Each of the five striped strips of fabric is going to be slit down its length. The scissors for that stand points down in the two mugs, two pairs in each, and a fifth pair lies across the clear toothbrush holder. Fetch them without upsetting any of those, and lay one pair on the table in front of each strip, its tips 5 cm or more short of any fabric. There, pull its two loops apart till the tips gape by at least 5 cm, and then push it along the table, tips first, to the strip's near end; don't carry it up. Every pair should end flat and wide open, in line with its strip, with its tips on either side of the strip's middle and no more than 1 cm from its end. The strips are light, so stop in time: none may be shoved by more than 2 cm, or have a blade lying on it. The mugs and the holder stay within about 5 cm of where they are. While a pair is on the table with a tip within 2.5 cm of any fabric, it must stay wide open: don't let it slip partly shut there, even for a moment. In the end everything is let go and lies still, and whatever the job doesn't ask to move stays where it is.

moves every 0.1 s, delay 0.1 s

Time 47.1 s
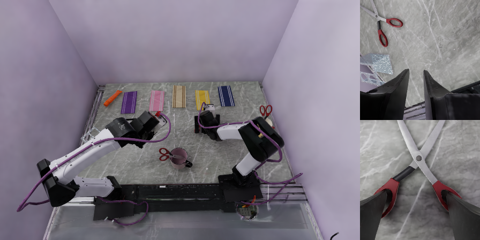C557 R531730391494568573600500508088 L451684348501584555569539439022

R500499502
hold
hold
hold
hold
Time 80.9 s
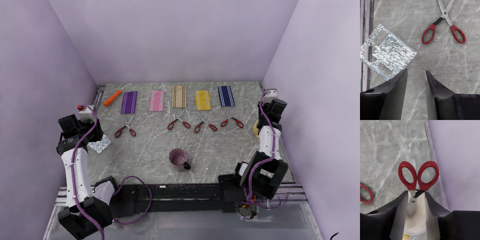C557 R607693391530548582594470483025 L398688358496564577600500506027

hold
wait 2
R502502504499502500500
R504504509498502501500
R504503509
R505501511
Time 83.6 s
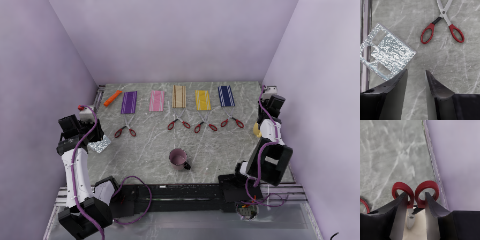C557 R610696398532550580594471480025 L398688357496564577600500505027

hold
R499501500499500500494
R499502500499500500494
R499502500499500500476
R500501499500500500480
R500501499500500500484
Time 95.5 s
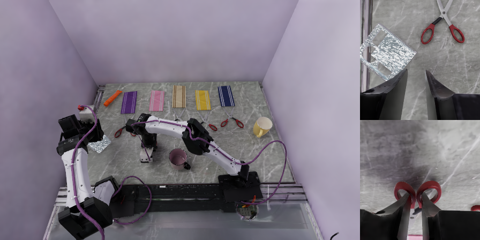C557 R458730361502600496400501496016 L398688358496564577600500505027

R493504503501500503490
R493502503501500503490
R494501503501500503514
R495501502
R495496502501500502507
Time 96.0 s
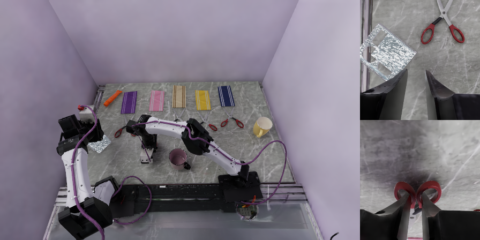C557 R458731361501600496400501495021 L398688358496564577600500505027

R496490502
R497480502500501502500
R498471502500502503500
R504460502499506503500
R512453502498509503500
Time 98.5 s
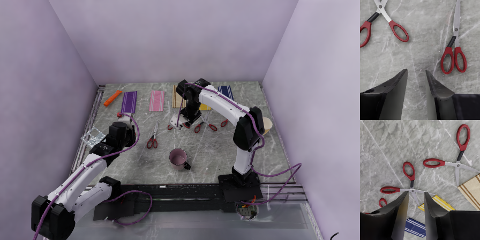C557 R511694375480598493426489566023 L435705360505562578600497496027

R542480501493517507500 L524516510506495497500
R542480501493517507500 L525517509506496497500
R542480501493517507500 L525519508506496497500
R539480500494515507500 L524518508506496497500
R533479500495513507500 L522516508506495497500
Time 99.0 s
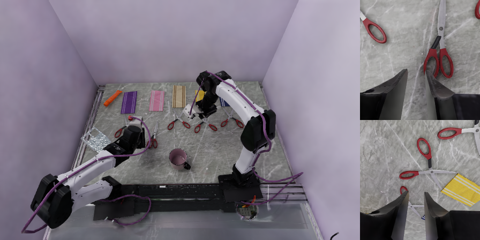C557 R528689379474596493443491582023 L445713361507562579600496495027

R521480499498509507500 L515510507505495497500
R508482498499504506500 L511510507504495498500
R499486496500501506500 L508511506503496499500
R496487496501500505500 L508514504502497500500
R496488498501500505500 L508514503
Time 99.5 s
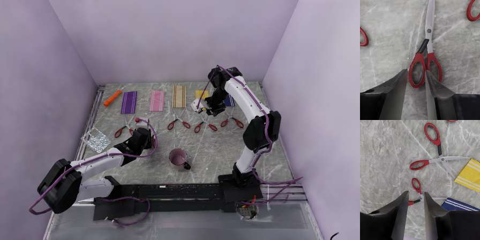C557 R536686379472596491452494588023 L451718363506560579600495496027

R496488498501500505500 L505509502502497500500
R496488498501500505500 L502508502501497500500
R497490499502500505500 L500509501500497501500
R498493499501500503500 L500510501
R500496500 L501510502500498502500
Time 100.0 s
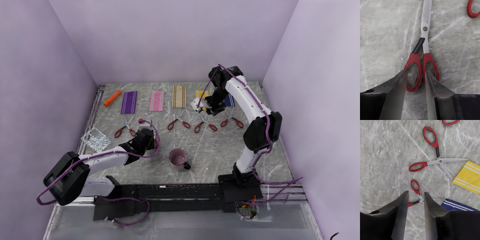C557 R535684379469595492452492587023 L453722364505562578600496497027

L501509503500498502500
L501506502
R501502501 L501502502
R500503501 L502497503503498500500
R500502501 L502496504503498499500
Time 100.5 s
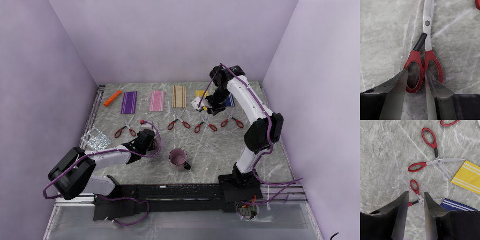C557 R535683379468594493452490587023 L453725364503565576600499497027

R500502501 L502496503503498499500
R500502501 L502496503503498499500
R500502501 L502497503503498500500
R500502501 L501498502
R500502501
hold
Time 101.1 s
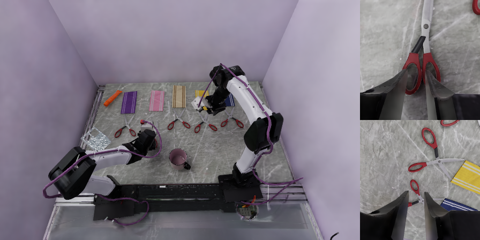C557 R535683379468594492452491587023 L453725364502563578600498498027

hold
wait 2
L502501500
L504502501499501499500
L506503501
L507503502
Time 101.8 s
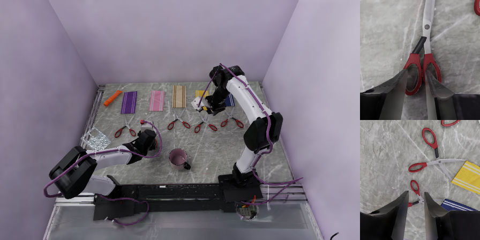C557 R535683379468594492452491588023 L453725364501563578600499499027

L507503502499502499500
L507504502499502499500
L505505501498501500500
L504506500498501500500
L504504501498501500512
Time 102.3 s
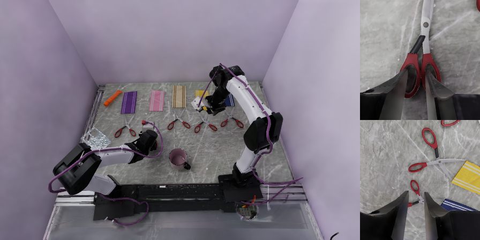C557 R535683379468594492452491588023 L454728365501564577600500499027

L503502501499500500512
L503500502499499499521
L502499503499499499513
L501499503499498499521
L500500502499498500513
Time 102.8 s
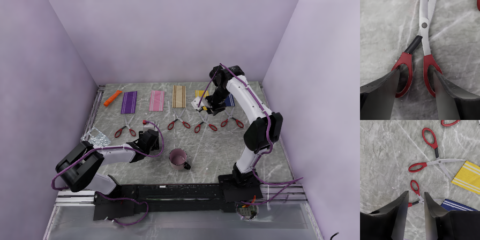C557 R535683379468594492452491588023 L455728365500565576600500500052

L498501502499497500522
L497501502499497501514
L496501502499497501522
L496501502499497501513
L496501501499497502509
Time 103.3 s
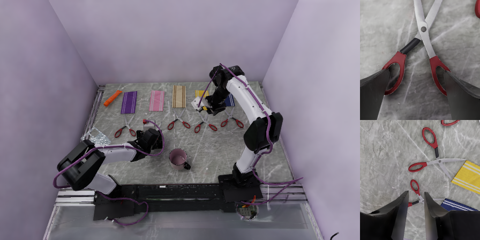C557 R535683379468594492452491588023 L455728366499564577600499502083

L496502500498498502500
L496502499
L495502498
L496502498
L497502498
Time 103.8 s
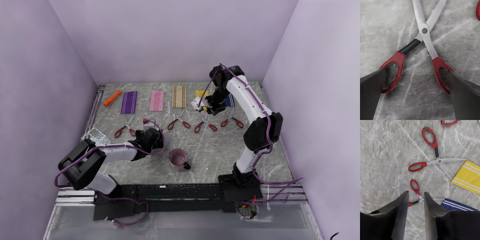C557 R535683379468594492452491588023 L455728367498565576600499503088

L498501499
L498501499
hold
hold
hold
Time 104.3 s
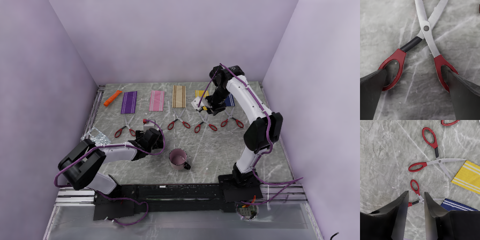C557 R535683379468594492452491588023 L455729366497566575600500503088

L499500503
L499500506
L499500508
L501500510
L503500511
L504499512
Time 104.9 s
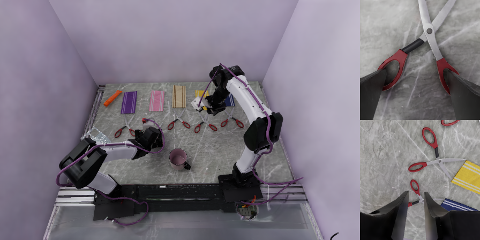C557 R535683379468594492452491588023 L453729368495566575600501506088

L505499513501502499500
L506499513501503498500
L506499513501504498500
L506499514501504498500
L507499514501504499500
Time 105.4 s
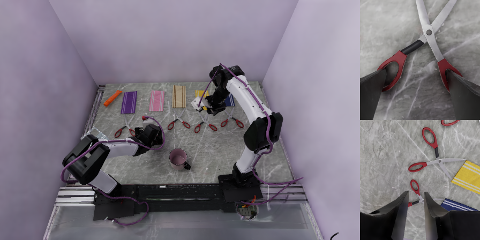C557 R535683379468594492452491588023 L453729372493566575600501508088

L508499515501504499500
L508499514501505498500
L507499514501505498500
L507499514501505498500
L508499515501505498500
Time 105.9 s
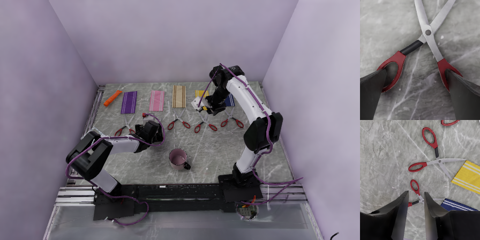C557 R535683379468594492452491588023 L452729376493566575600501508088

L508499515501505499500
L508499515501505499500
L507499515501504499500
L507499515501504498500
L507499515501504498500
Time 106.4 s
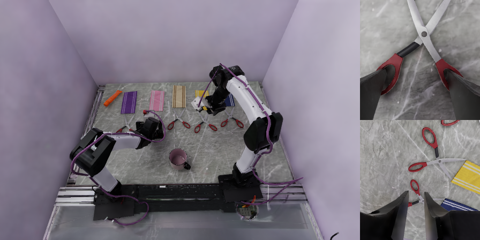C557 R535683379468594492452491588023 L453729381493565575600501508088

L507499515501505498500
L507499511501505498500
L507499510501505498500
L507499510502505498500
L507499511502504499500
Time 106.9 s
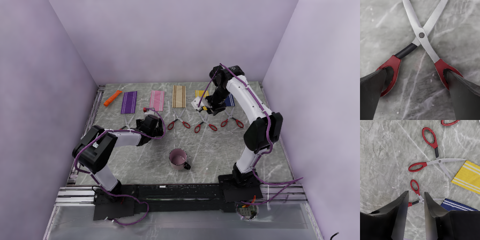C557 R535683379468594492452491588023 L453729385493566575600501508088

L507499512502504499500
L507499512501504499500
L506499511501504499500
L506499508501504498500
L506499505501505498500
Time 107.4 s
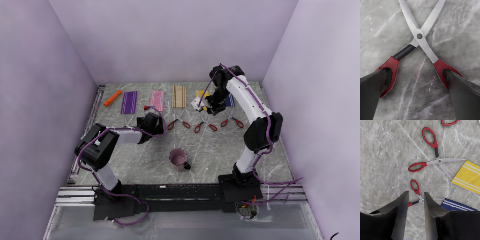C557 R535683379468594492452491587023 L453729388493565576600501508088

L507499504501505498500
L507499504501505499500
L507499503501504499500
L506499503501504499500
L505499503
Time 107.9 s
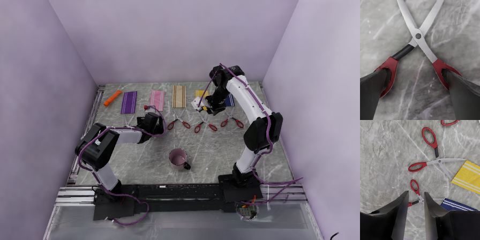C557 R535683379468594492452491587023 L453729388495565576600501506088

L503499502
L502499502
hold
hold
hold
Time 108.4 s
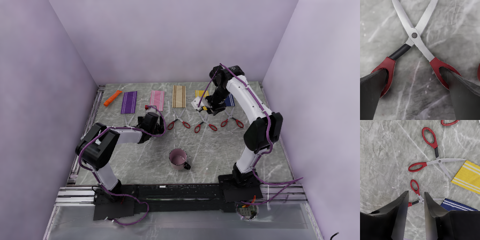C557 R535683379468594492452491587023 L455729389498565576600500503088

L500494500
L500488500
L499478499
L497468498
L489457492501498500500
L482449488503498500500
L473448482504498501500
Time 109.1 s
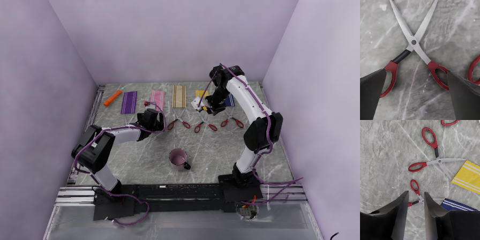C557 R535683379468594492452491587023 L455720390498563578600499504088

L467450478504498503500
L463456475503498504500
L462462471501498505500
L461466470500499505500
L462469469500499506500
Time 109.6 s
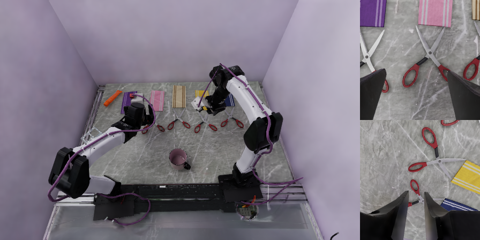C557 R535683379468594492452491587023 L444696387496552586600496507088

L464471470500500505500
L468472472500500505500
L479485479498501504500
L489495485496501504500
L497503490495502503500
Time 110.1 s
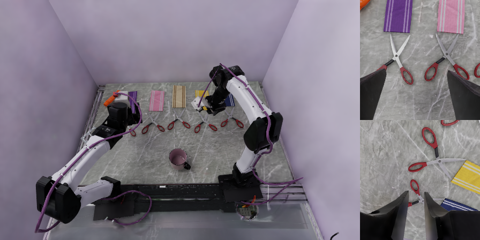C557 R535683379468594492452491587023 L432682380492546588600498510088

L499506492495501502500
L499505493497501501500
L499503494
L500502495
L500501496
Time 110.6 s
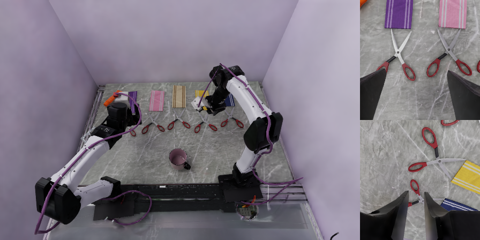C557 R535683379468594492452491587023 L432684379493549587600500508088

L500500497
hold
hold
hold
hold
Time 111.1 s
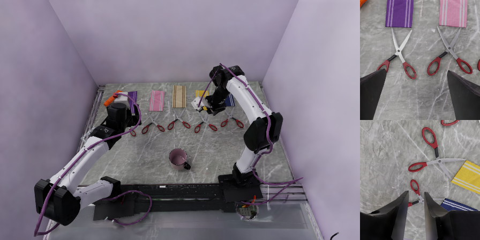C557 R535683379468594492452491587023 L432683378493549587600500508088

L500502501
L500502501
L500502500
L500502500
L500502500
R500500500500500500540 L500502501
R500500500500500500540
R500500500500500500540
R500500500500500500527
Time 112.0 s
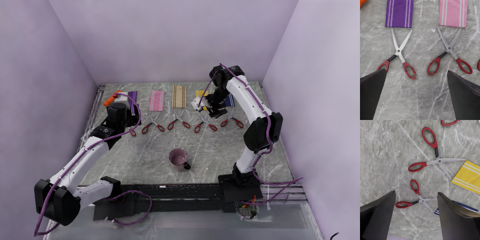C557 R535683379468594492452491587064 L432683378493549587600500508088

R500500500500500500522
R500500500500500500510
hold
hold
hold
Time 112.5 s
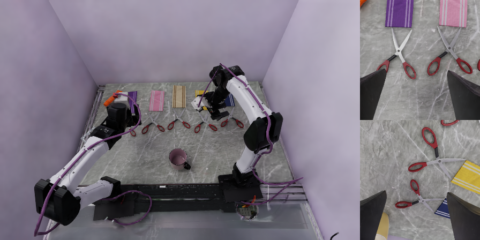C557 R535683379468594492452491587088 L432683378493549587600500508088

hold
hold
hold
hold
hold
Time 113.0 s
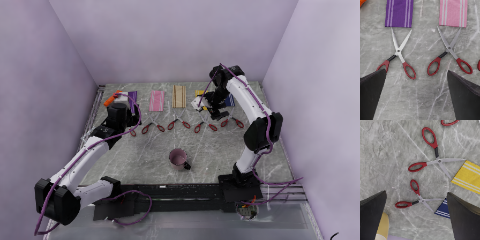C557 R535683379468594492452491587088 L432684378493549587600500508088

hold
hold
hold
hold
hold
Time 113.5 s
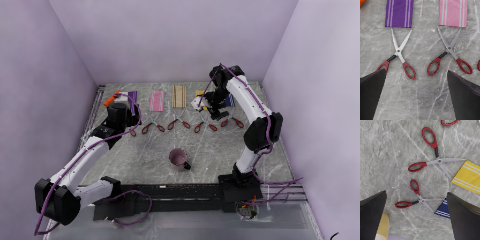C557 R535683379468594492452491587088 L432684378493549587600500508088

hold
hold
hold
hold
hold
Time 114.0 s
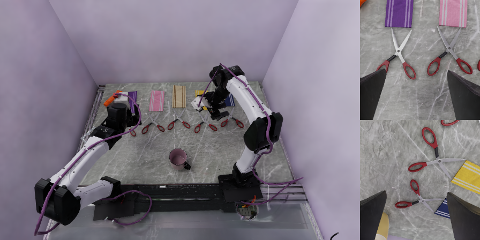C557 R535683379468594492452491587088 L432684378493549587600500508088

done
